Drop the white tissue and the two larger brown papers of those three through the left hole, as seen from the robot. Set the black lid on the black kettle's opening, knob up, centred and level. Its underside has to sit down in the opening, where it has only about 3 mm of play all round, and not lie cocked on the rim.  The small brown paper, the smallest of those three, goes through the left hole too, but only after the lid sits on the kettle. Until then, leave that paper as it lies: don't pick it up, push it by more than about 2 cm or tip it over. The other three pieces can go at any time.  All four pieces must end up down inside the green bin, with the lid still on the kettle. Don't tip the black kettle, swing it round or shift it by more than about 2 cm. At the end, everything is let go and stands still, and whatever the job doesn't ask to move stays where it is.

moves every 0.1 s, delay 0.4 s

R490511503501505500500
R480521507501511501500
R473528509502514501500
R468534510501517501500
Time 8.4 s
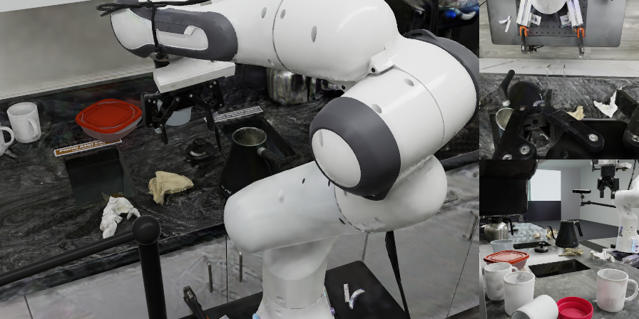C535 R476644473509600496408507460088e543576382

R466536511501518501500
R467534512500518501500
R466534512500518501500
R465534512500519502500
R467532511500518502500
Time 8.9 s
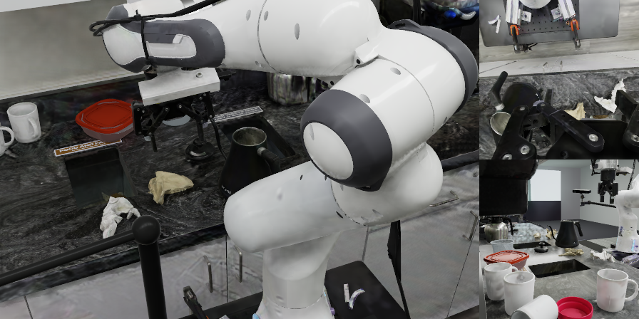C535 R469652475508600498404507471088e540573384

R466533511500519502500
R465534512500519502500
R466532511501518502500
R464533512500519502500
R462533512500519503500
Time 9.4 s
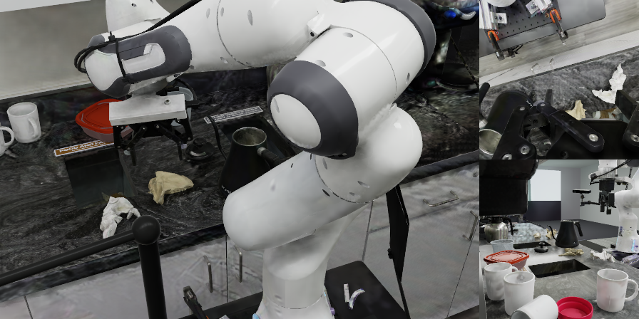C535 R458664479506600499401506491088e530568392

R463530512499518503500
R461531512499519503500
R461530512499519503500
R462529512499517503500
R471521510499512502500
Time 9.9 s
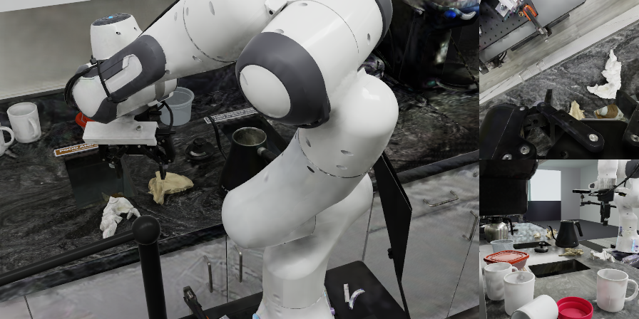C535 R448677483505600501401504513088e521564403

R476517511499510501500
R480514512500510500500
R481513512501509500500
R482512510501508500500
R484511509501506500500
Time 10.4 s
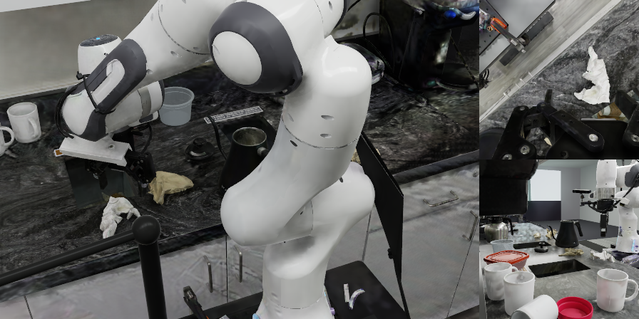C535 R437687485501600499405501531088e513562416

R486509508501506500500
R487507508501505500500
R487507508501505500500
R488506508501505500500
R489506507501504500500
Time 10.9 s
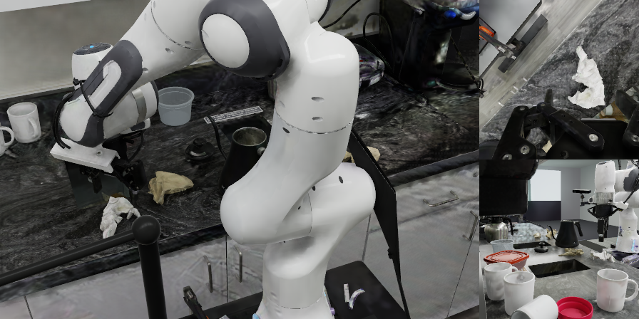C535 R432692487500600499408500540088e509562425

R491504507501503500500
R492502506
R494500506
R494500505
R495500505
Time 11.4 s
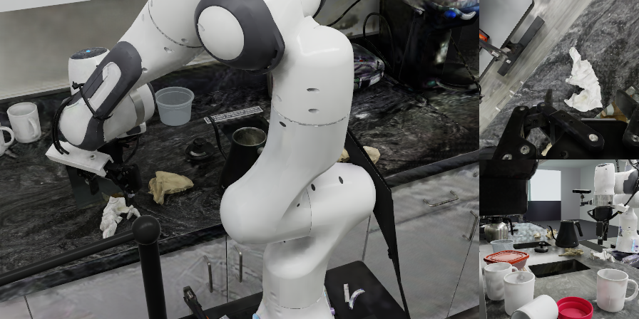C535 R430695488500600499410500544088e508562429

R495500505
R495500504
R497500503
R498500502
hold
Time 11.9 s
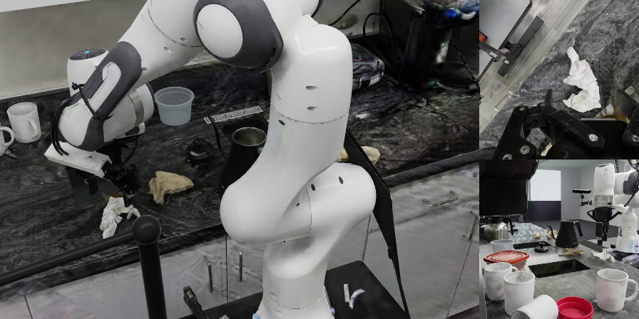C535 R429695488500600499411500545088e508562431

hold
hold
hold
hold
R501514500
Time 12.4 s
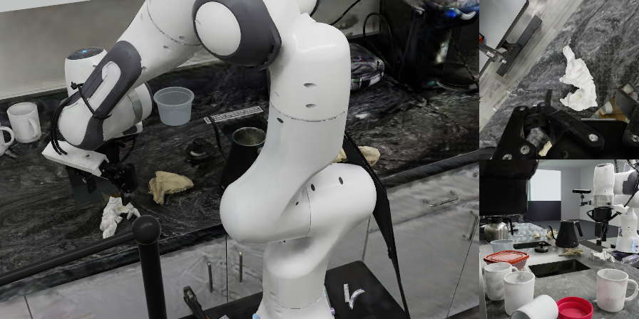C535 R428695489500600500411500546088e507563432

R501525502
R501533501
R502529499
R502527498
R503523499
R503519500
R504517500
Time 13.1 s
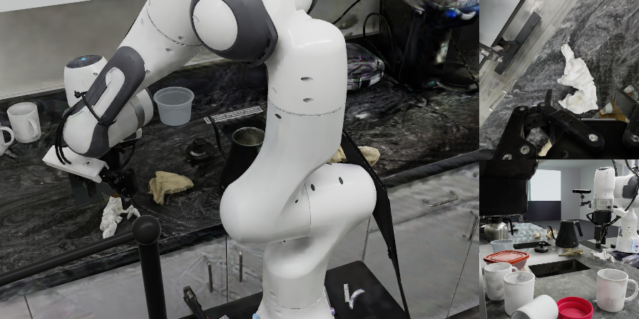C535 R428700490500600501411499545088e506564437

R504515500
R505514500
R504513500
R504513499
R504512499
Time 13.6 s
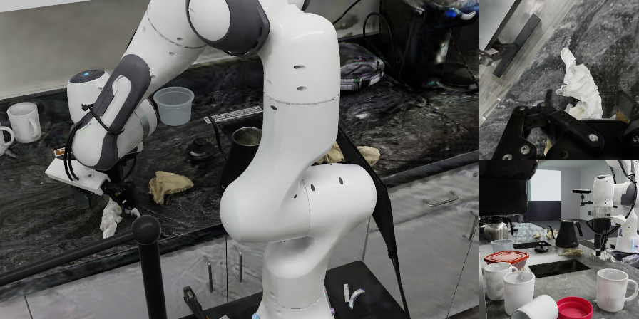C535 R427707490500600500411500545088e504566445

R504509498
R504507498
R503504499
R503503499
R503502499
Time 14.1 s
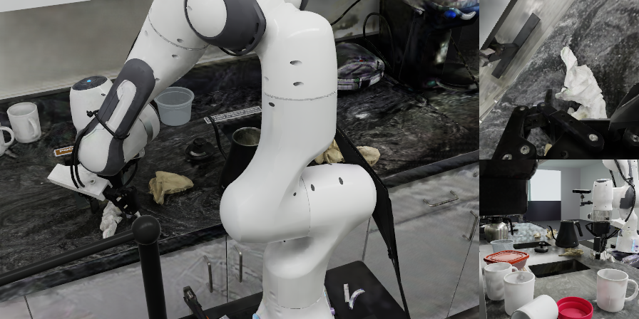C535 R427711490499600500411500545088e503567449

R503502499
R503502499
R503501499
R503501499
R503501499
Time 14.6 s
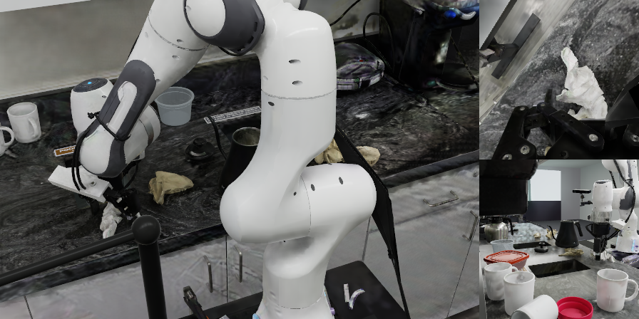C535 R427712490499600499411500545088e503567450

R502500499
hold
hold
hold
hold
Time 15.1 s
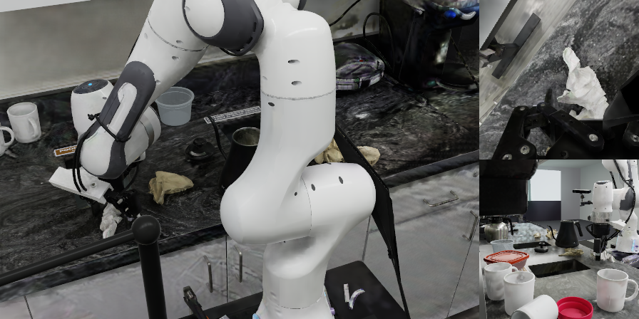C535 R428712490500600499411500545088e503567450

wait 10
R501498500501500500460
R501498500501500500460
R501498500501500499460
R501499500500500499460
R501499499500500499460
R502500499500500499460
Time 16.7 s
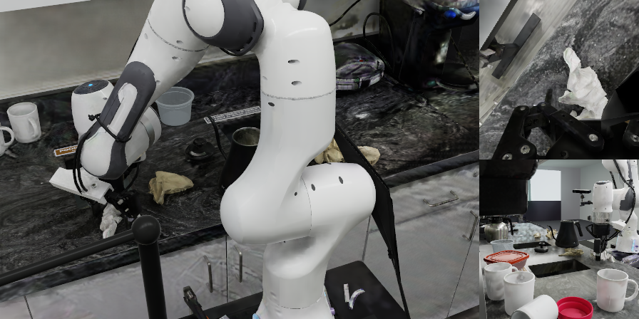C535 R428713490499600500411500546078e503567450

R502500499500500499460
hold
hold
hold
hold
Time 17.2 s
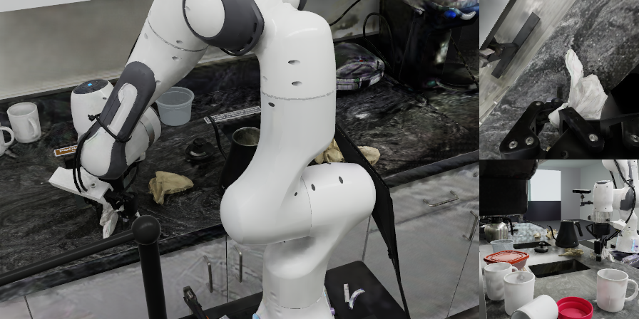C535 R428712490500600500411500546061e503567449

hold
hold
hold
R496479506
R494457512
R486457524
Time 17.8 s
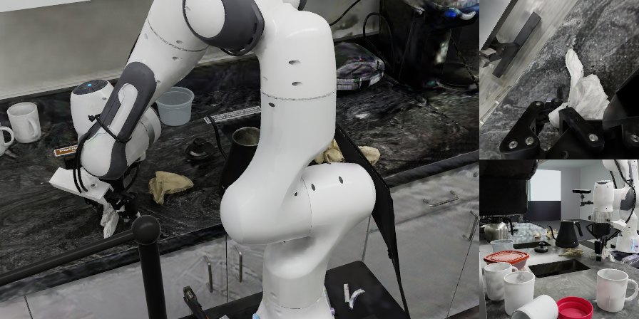C535 R428712490500600500411500546061e503567449

R479465534
R475481540498499502490
R479496530496499503490
R478507535495498502490
R475514539494498502490
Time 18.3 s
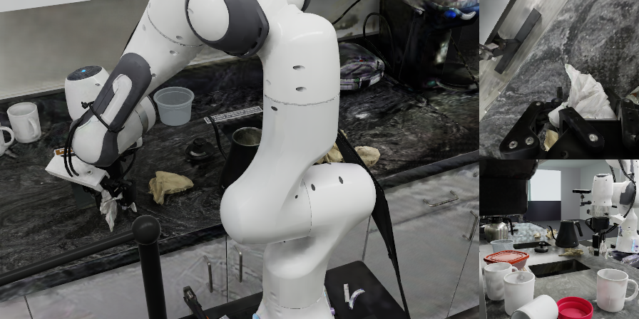C535 R427704494502600503411501546061e504566445

R470517545494498502490
R472518537494498502490
R470519538494498502490
R469519539494498502490
R468518541495499501490
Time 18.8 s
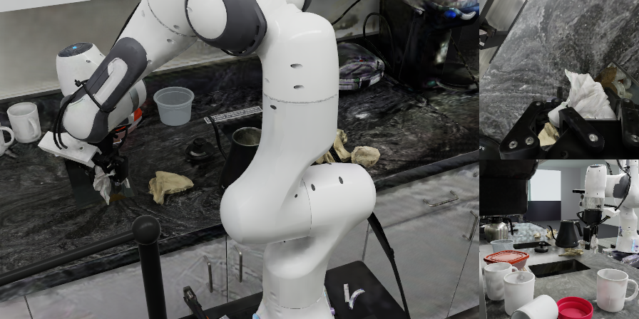C535 R422697505502600505412499547061e504567448

R472517536495499501490
R474518533495499501490
R477519529496498501490
R480519527496498501490
R482518524496498501490
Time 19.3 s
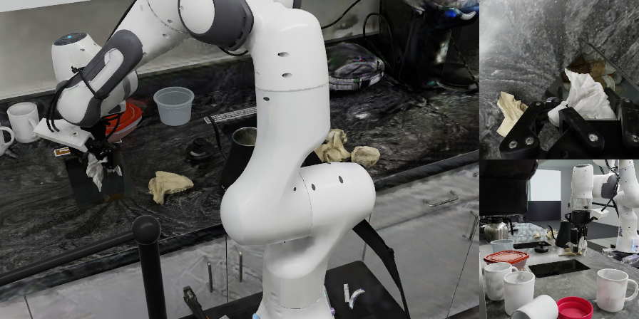C535 R415698519501600504412499547061e501572460

R484518521496498501490
R486518519496498501490
R487518517496497501490
R488518516496497501490
R489518515496497500490
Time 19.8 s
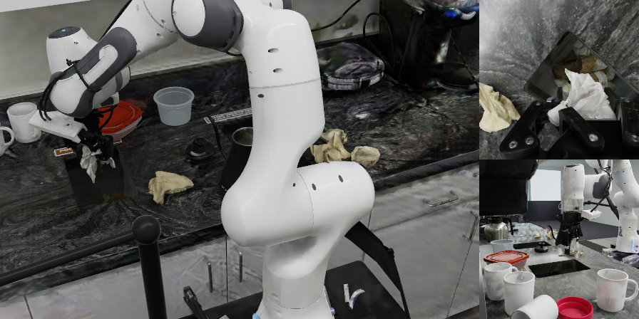C535 R410698527501600503412499547061e497577467

R489519515497497500490
R490519513497497500490
R491519510496497501490
R493519508496498501490
R494518507496498501490
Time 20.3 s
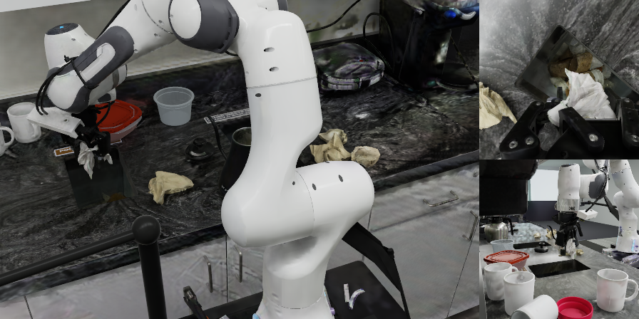C535 R408698531501600503412499548061e496580469

R495518506496497501490
R495517506496497501490
R495517504496498501490
R496515502497499500490
R497510500
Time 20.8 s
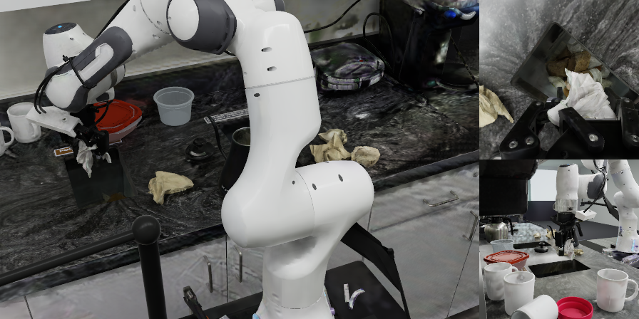C535 R406699533501600503412499547061e495581471

R498504498
R500499498
R501496498
R502495498
R503496499
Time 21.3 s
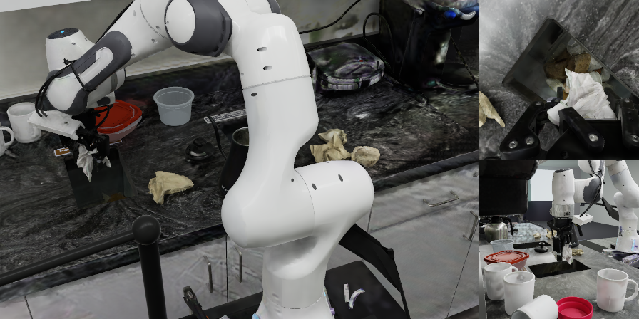C535 R405704534500600500411500545061e494585474

R504496499
R504497499
R504497499
R503497498
R503497498
R503499497
R502500497
R502501497
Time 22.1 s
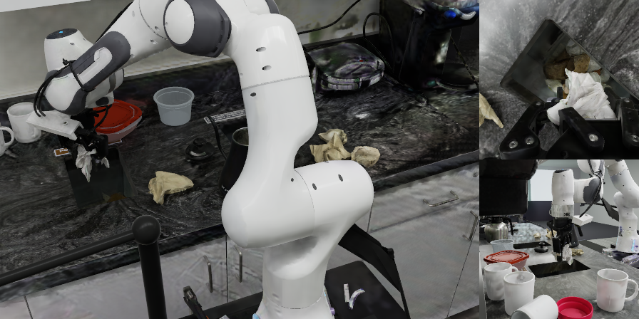C535 R405704534500600500411500545061e493585475

R501501498
hold
hold
hold
hold
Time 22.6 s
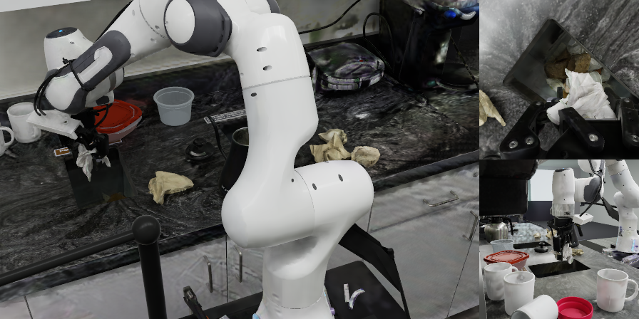C535 R405703534501600500411501545061e493585474

R498500500500501501527
R498499500500501501527
R498498500500501501527
R499496500500500501520
R513495494500501501507
R527494489
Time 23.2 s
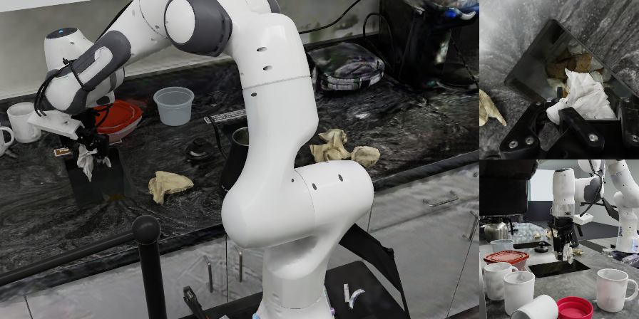C535 R406703534501600500411501545064e494584474

R535494486
R544492483
R547491481
R543491481
R543490479500499500500
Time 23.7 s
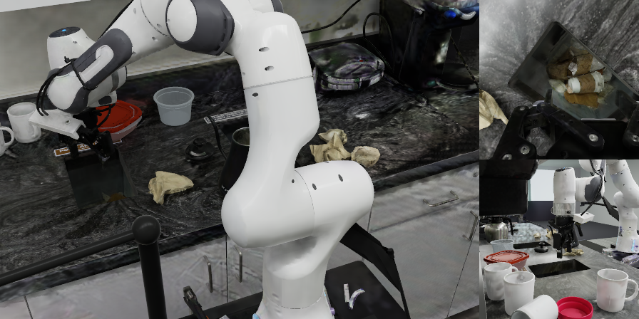C535 R408702532500600500412500547088e495582472

R543490478
R539491480
R541491480501499501500
R540491480
R537491481
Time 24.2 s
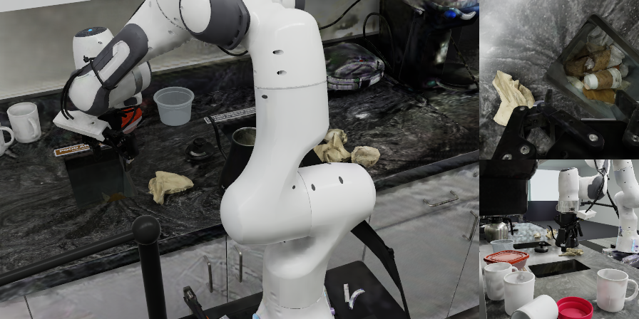C535 R424700527501600499413501548088e502573462

R527492486
R521492488
R516493490
R514494491
R513494493501498501500
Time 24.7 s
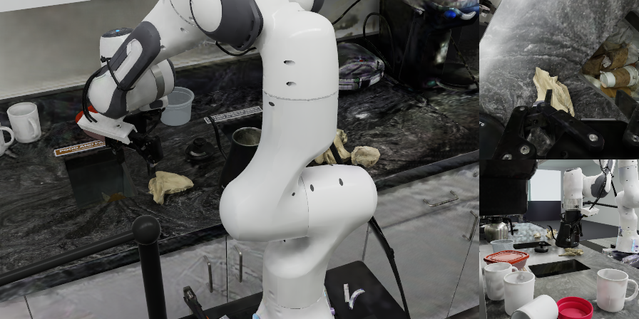C535 R439698521500600499413501550088e507567451

R511494495
R508494496
R507495497
R506495497
R506495497
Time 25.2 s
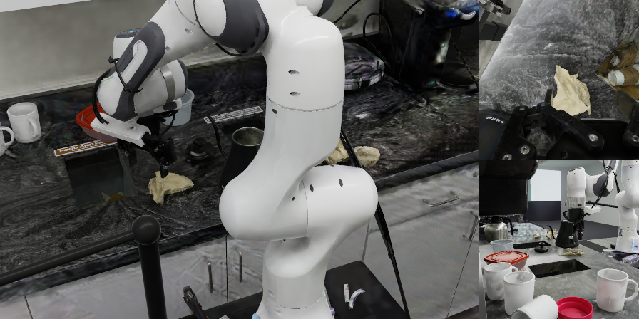C535 R446697517500600499414501550088e509564443

R504495498
R502495500
R500496501
R498496502
R497497502
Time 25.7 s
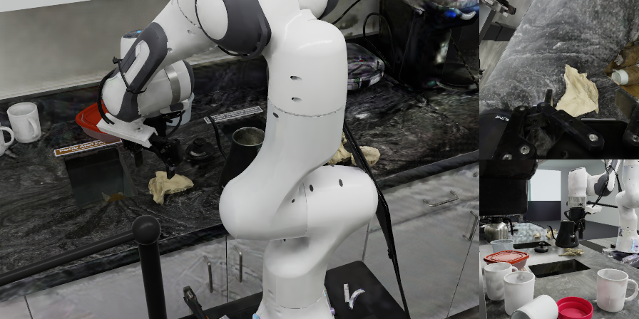C535 R450696515500600499414501551088e510563440

R497497502
R497497502
R497497501
R497498500
R498498500
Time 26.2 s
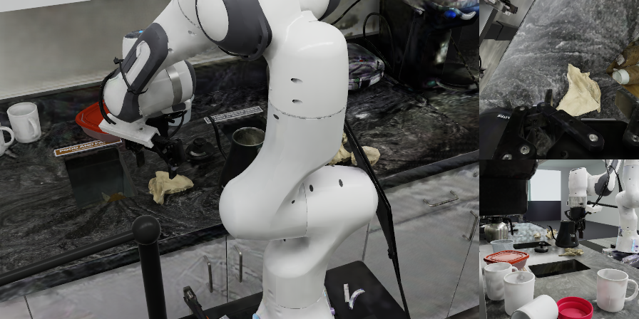C535 R451696515500600500413500550088e510563438

hold
hold
hold
hold
R499512503
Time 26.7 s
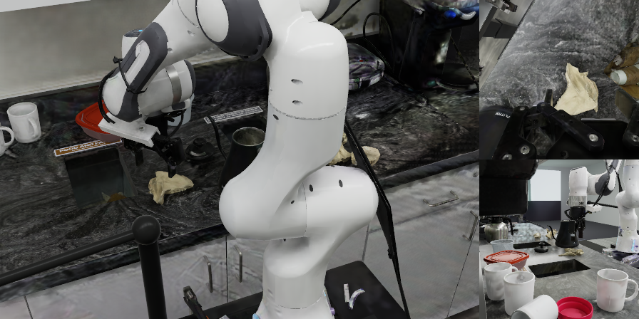C535 R450695515500600500413500548088e510563438

R499524505
R499524505
R499533505
R499537505
R499538505
R499532504
R499529504
R499525504
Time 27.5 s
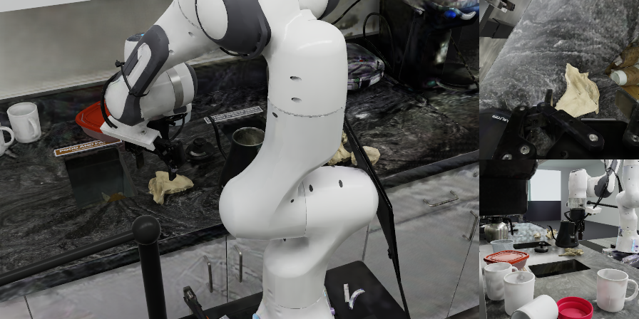C535 R451698516499600501412499548088e510563440

R499524504
R499523503
R499523503
R499523503
R499524502
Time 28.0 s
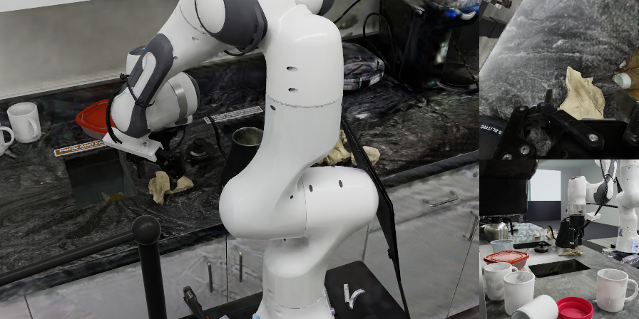C535 R450705516499600500412499548088e510565447

R498521502
R497519501
R497516501
R497514501
R497513501
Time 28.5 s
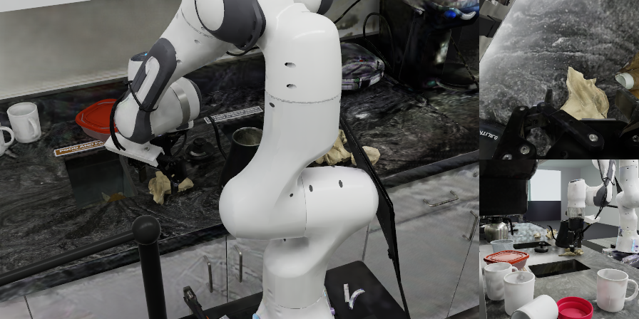C535 R451709517499600500412499548088e509566451

R497513501
R497512501
R497509501
R498504503
R498500503
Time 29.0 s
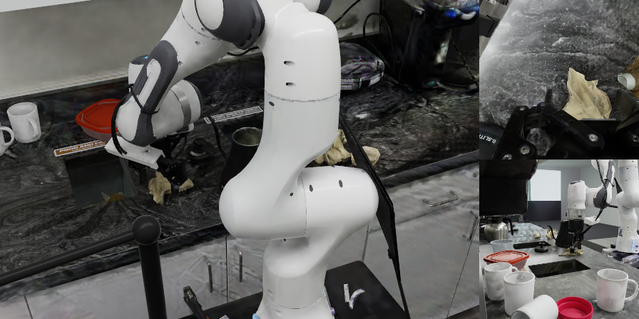C535 R451711517499600500412499548088e509567452

R499498503
R500497501
R501498499
R502498499
R502498498
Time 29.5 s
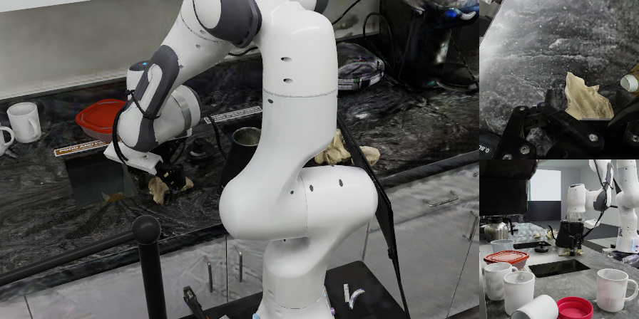C535 R450714517499600500413499549088e508568456

R502498498
R502498498
R502498498
R502498498
R502498498
R502498499
R502498499
R501498499
R501498499
R501498499
R501498499
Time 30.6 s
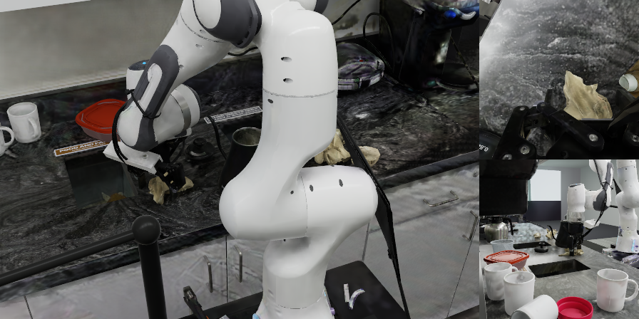C535 R450714517500600500413500549088e508568456

R501498499500500500460
R501498499500500500460
R501499499500500500460
R500499499500500500460
R500500499500501500460
R500501499500501500460
R501501499500501500460
hold
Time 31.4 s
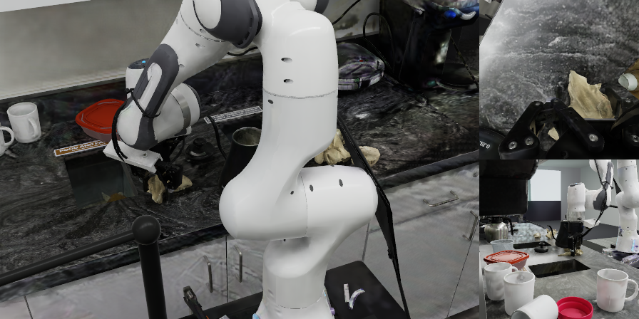C535 R450713517500600500413500549063e509568455

hold
hold
hold
R493483502500497500490
R486466504500495500490
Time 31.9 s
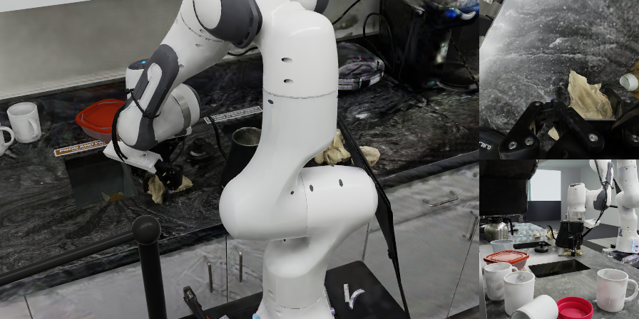C535 R450713517500600500413500549063e508568455

R472466508500488500490
R459472512499482501490
R463485511498484501490
R459498512497482502490
R455507515497480501490
R460512515496482501490
R455516517496481501490
